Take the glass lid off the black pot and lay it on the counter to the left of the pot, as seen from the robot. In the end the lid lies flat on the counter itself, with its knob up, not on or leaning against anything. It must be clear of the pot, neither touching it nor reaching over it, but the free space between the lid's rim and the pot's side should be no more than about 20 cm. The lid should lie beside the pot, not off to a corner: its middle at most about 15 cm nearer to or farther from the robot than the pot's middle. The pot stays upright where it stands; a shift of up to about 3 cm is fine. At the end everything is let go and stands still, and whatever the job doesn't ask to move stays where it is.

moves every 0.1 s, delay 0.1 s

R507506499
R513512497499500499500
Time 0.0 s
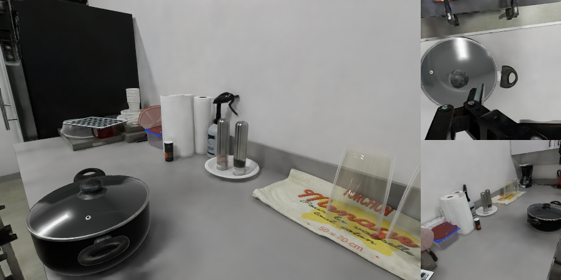C518 R403501365488599509441486580088e318424283

R524522495498500497500
R534529493498500496500
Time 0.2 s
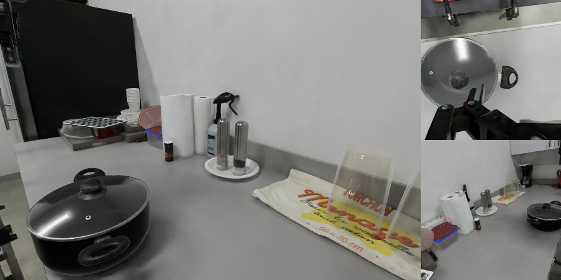C518 R404503365488599508441486580088e319424284

R531526494498499497500
R533528493498499497500
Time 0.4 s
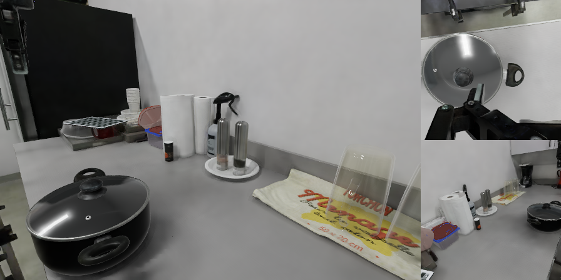C518 R408507364490599507442488580088e321422286

R536530493497499496500
R538532492497499495500
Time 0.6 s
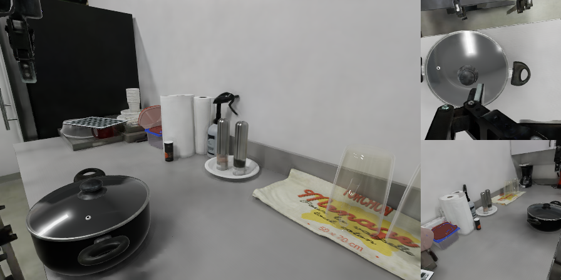C518 R412511364491599507441490580088e323421288

R539535491497499496500
R539537491497499496500
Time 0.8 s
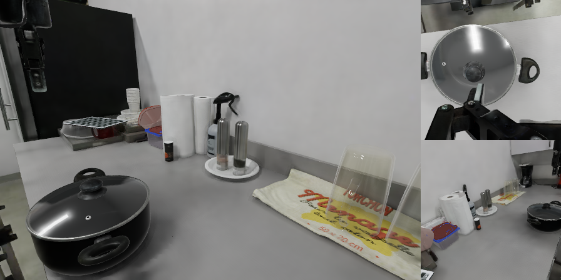C518 R417516363493600505441492581088e327419291

R538537491497499496500
R537539492497498496500
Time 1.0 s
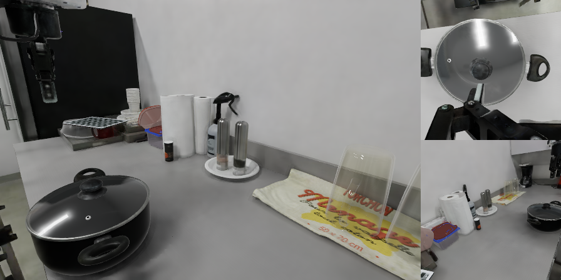C518 R422521361495600504441494581088e330417294

R535540493497498495500
R532538493497498496500
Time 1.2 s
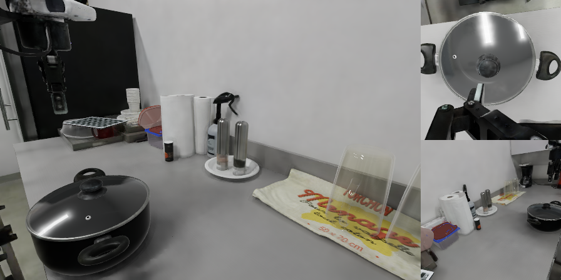C518 R426526361496600503441496581088e335415298

R525529494497499497500
R520525495498499497500
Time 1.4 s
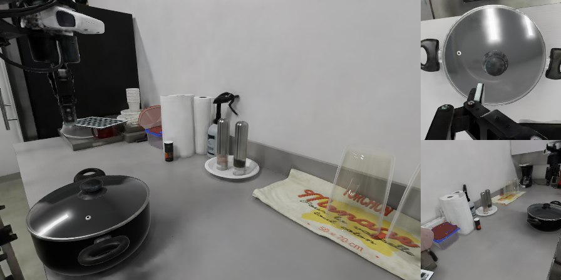C518 R429532360497600501441497581088e339414301

R518521496499499497500
R516519496
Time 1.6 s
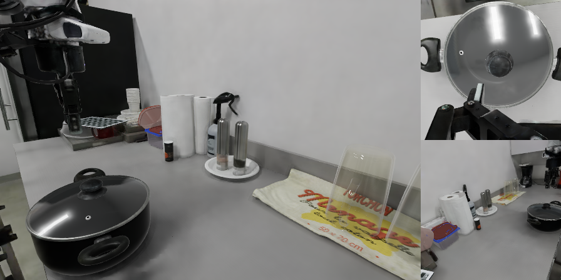C518 R431535360498600501441498581088e342414303

R514517495
R513515495
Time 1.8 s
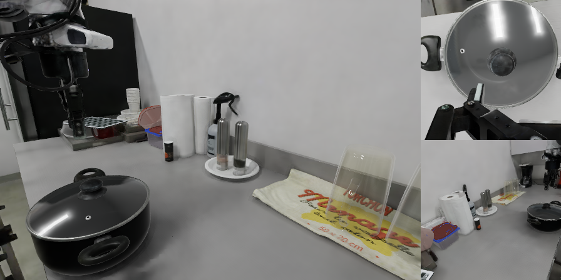C518 R432537360498600501441498581088e344414305

R511511496
R509510496
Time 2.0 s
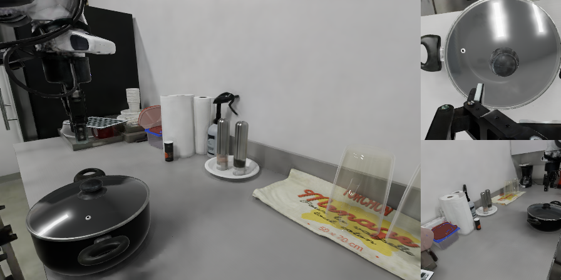C518 R433539359498600501441498581088e346413306

R509509497
R508510497
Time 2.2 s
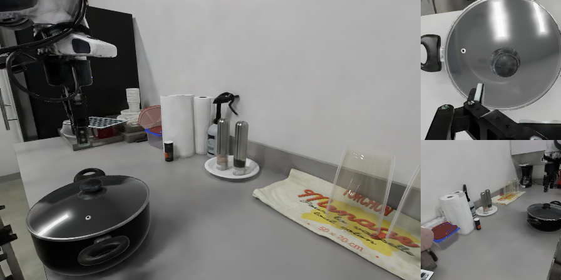C518 R433540359498600501441498581088e347413307

R508511496
R507510496
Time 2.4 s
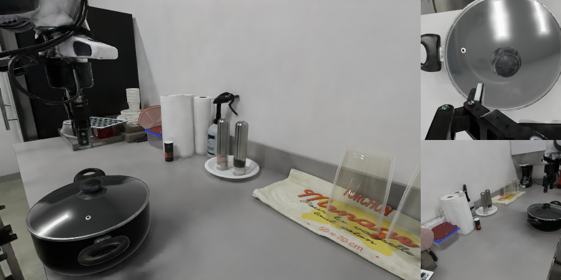C518 R433541359498600501441499581088e347413307

R507508496
R506505497
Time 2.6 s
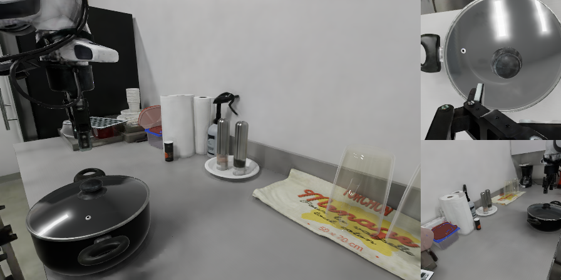C518 R434543359498600500441499581088e348413308

R506503497
R506502497
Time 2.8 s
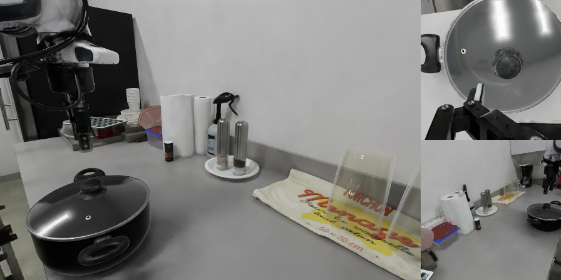C518 R434543359498600500441499581088e349413308

R506501497
R506501497
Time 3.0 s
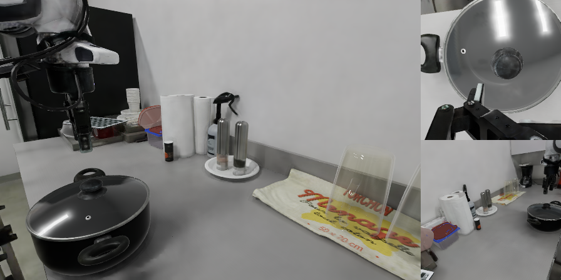C518 R434543359499600501441499581088e349413308

R505501497
R503501498
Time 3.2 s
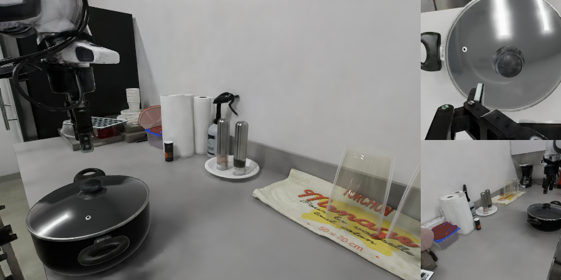C518 R435543359500600501440499580088e349413308

R501501499
hold
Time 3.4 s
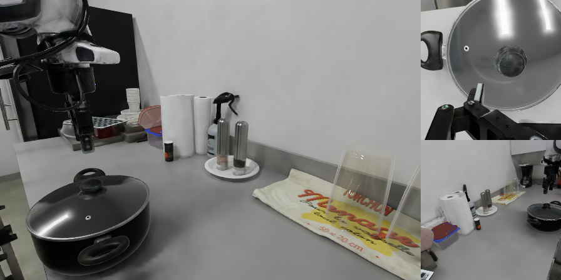C518 R435543359500600501440499580088e349413308

hold
hold
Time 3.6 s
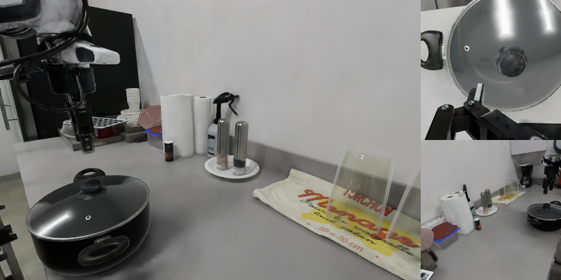C518 R435543359500600501440500580088e349413308

hold
R500508500
R500516500
R500528500
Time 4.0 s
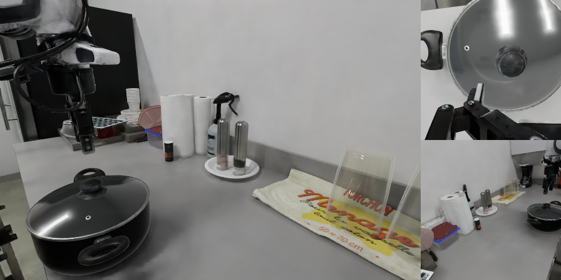C518 R435545359500600501440500580088e350413309

R500536500
R500530500
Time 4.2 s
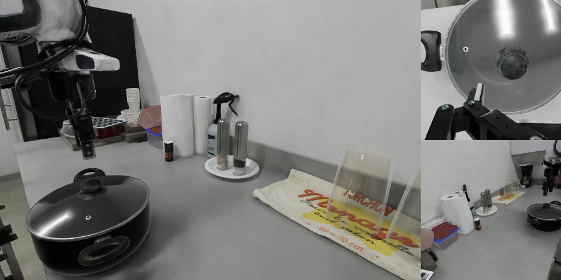C518 R435549358501600501440500580088e352413311

R500528501
R500525502
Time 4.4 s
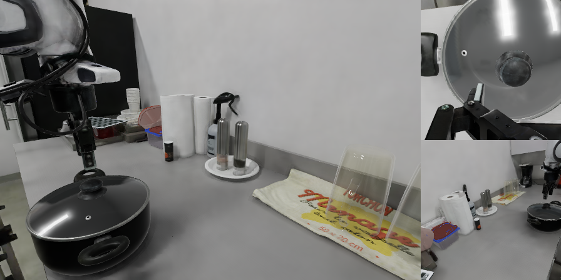C518 R435554358501600500440500580088e356414313

R500523503
R499519503
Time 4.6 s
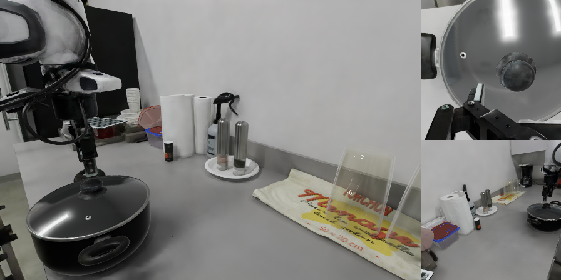C518 R435557358501600500440501580088e359414315

R499516503
R499513504
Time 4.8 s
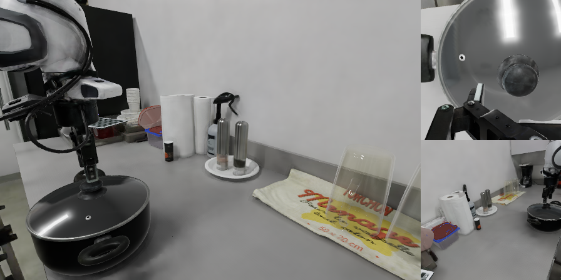C518 R435560358501600499439501579088e361414317

R499511504
R499511504
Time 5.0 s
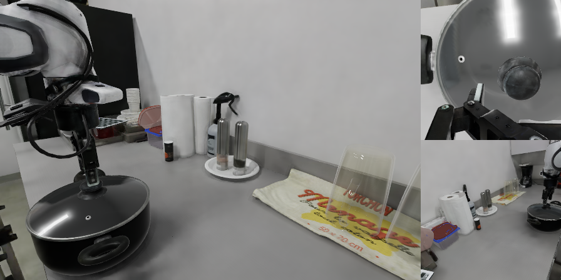C518 R435562358501600499439501579088e362415318

R499509504
R498509505
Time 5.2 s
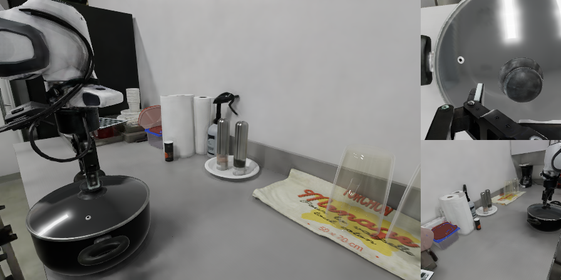C518 R435563357501600499439501579088e363415319

R498509505
R498507505
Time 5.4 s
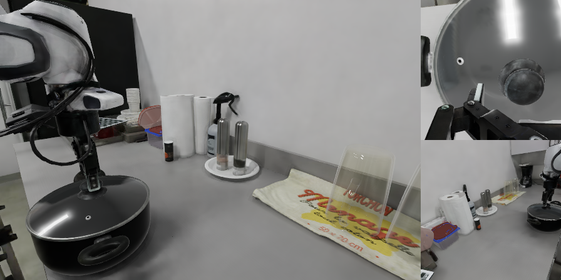C518 R435564357501600499439501579088e364415320

R498504505
R498502505501501501460
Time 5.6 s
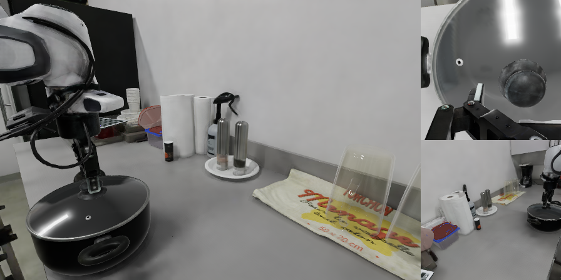C518 R435565357501600499439501579088e365416320

R498500505501501501460
R499500506501501501460
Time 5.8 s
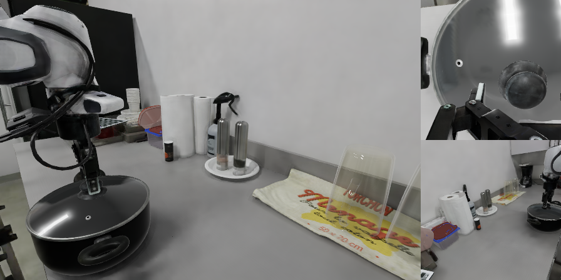C518 R435565357501600499439501579076e365416321

R499500506501501501460
R499500505501501501460
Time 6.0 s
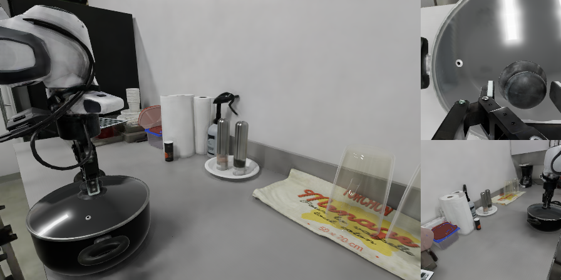C518 R435565358501600499439501579057e365416321

R499500504501501501460
R500500503501501501460
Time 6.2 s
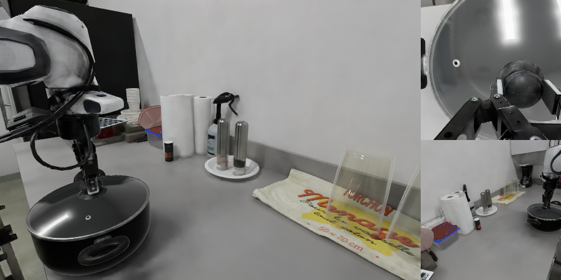C518 R435565358500600500440500580047e365416321

R500500502500501500460
R500500502500500500460
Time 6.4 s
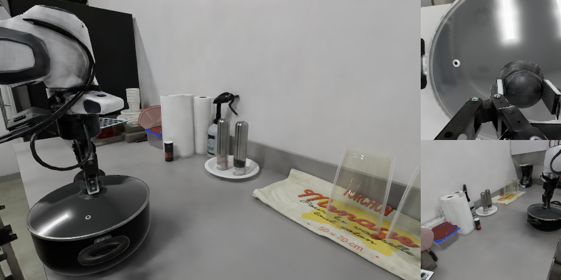C518 R435565358500600500440500580047e365416321

hold
hold
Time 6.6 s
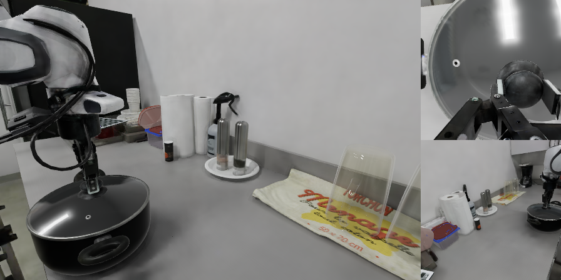C518 R435565359500600500440500580047e365416321

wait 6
R501492500
R501485500
R499470501
R498456503
R488446517
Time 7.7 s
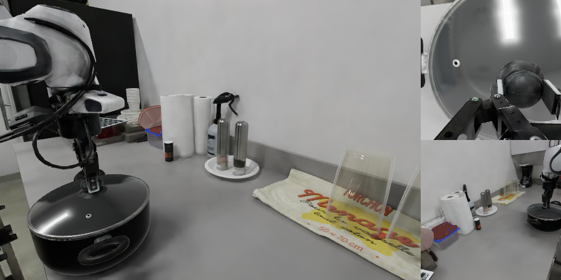C518 R435563359499600500440499580047e364415320

R478440530
R470451537
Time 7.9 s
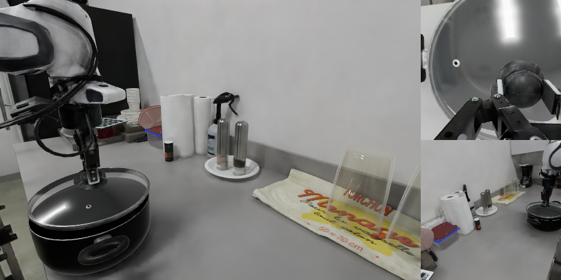C518 R433557364499600501440499580047e360414317

R467463537
R468475534
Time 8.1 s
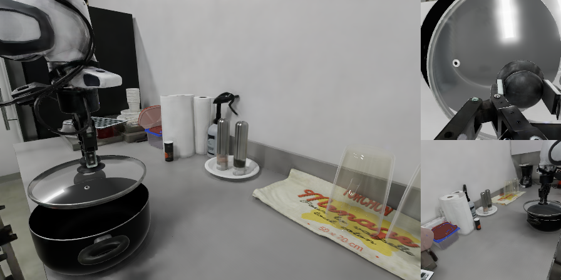C518 R428552371499600501439498579047e356414316

R477483519
R478487518
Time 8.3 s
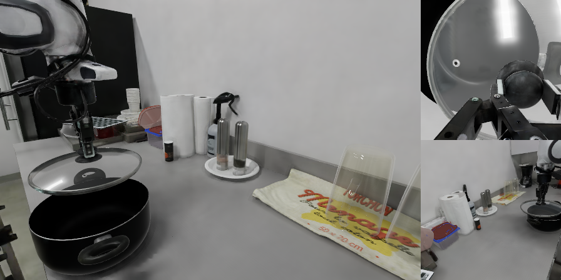C518 R424551377500600501439499579047e354413315

R477488521
R474488528
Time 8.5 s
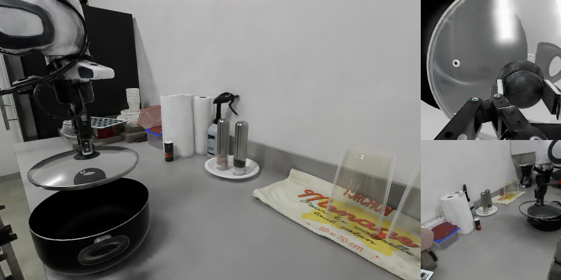C518 R421551380500600501439499579047e353413316

R479488522
R479488524
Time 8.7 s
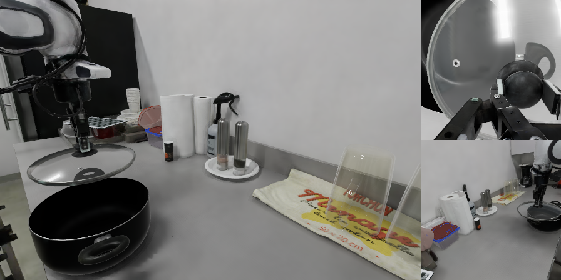C518 R417551385500600501438499579047e353413317

R480489527
R478489533
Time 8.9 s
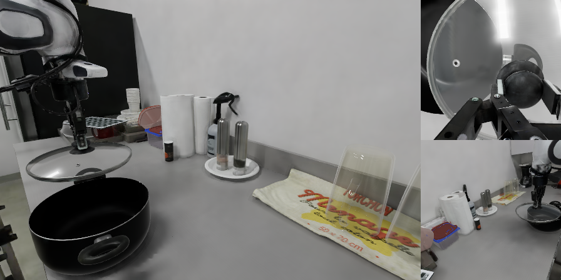C518 R414550388500600501439499579047e352413317

R483490526
R482491527
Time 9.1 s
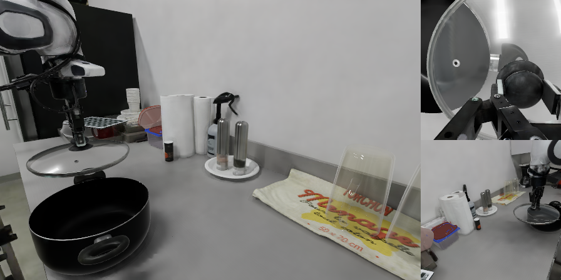C518 R410550394500600501438499579047e352414319

R482491529
R479491534
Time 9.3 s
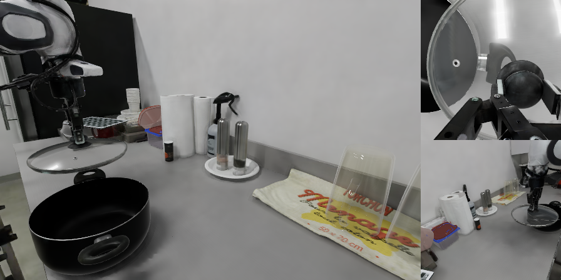C518 R407550398500600501438499579047e353414320

R484491527
R483491528
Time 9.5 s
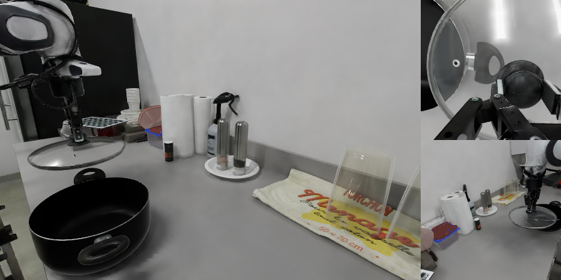C518 R403550403501600501438499579047e353414322

R482491530
R479490534
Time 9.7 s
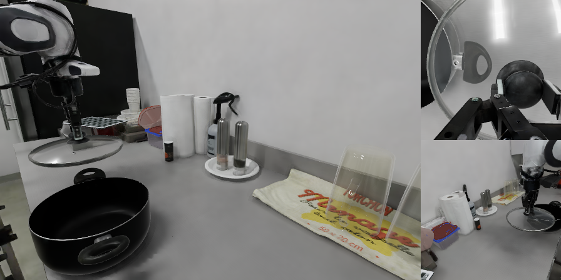C518 R400550407500600501438499579047e354414324

R484490527
R484491528
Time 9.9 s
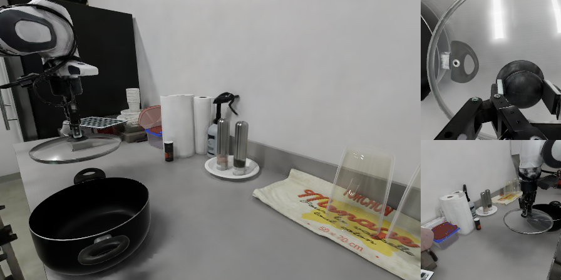C518 R396550412500600502438499579047e354415326

R483492529
R480493534
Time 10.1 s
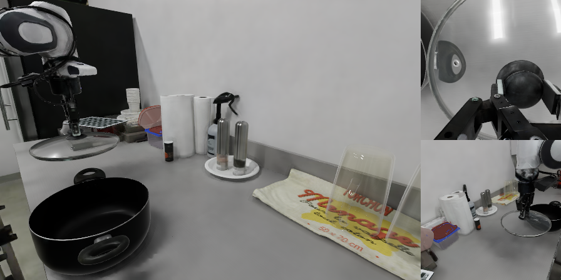C518 R393550416500600502439498579047e355415329

R486492526
R487499526
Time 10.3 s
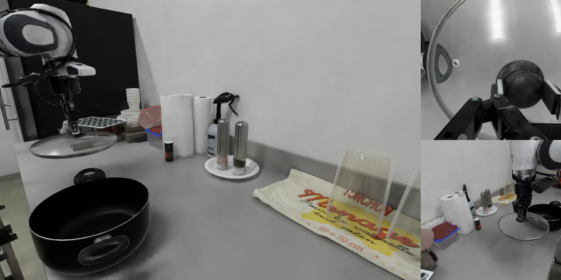C518 R389551422499600502439498579047e356416331

R488505526
R487511530498501498490
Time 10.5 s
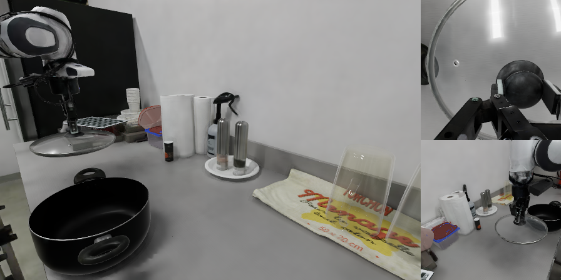C518 R386552425498600502439497579047e357417335

R490521528
R494530525
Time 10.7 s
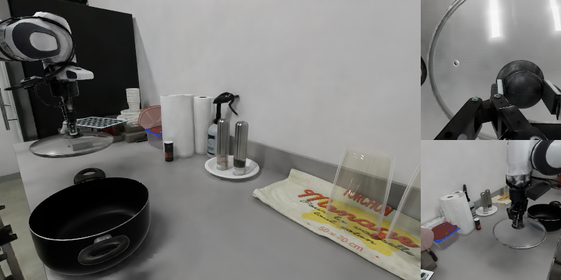C518 R383555429498600500439498579047e359418339

R498536522
R503526516
